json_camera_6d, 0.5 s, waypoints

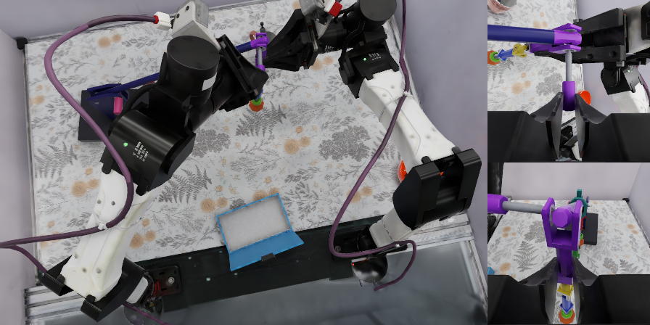R 37 -202 608, -98 19 -3, -19 -97 17, 15. L 22 -148 532, 47 -63 62, 70 -15 -69, 13. Camera 883, 0 -18 -98
{"right": {"position": [0.037, -0.202, 0.608], "rotation": [-0.003, -0.174, -0.985, -0.193, -0.966, 0.171], "gripper": 0.015}, "left": {"position": [0.022, -0.148, 0.532], "rotation": [-0.529, -0.764, -0.369, 0.704, -0.152, -0.694], "gripper": 0.013}}

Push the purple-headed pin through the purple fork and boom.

{"right": {"position": [0.037, -0.202, 0.608], "rotation": [-0.003, -0.174, -0.985, -0.193, -0.966, 0.171], "gripper": 0.000}, "left": {"position": [0.024, -0.150, 0.534], "rotation": [-0.523, -0.768, -0.368, 0.705, -0.148, -0.693], "gripper": 0.000}}
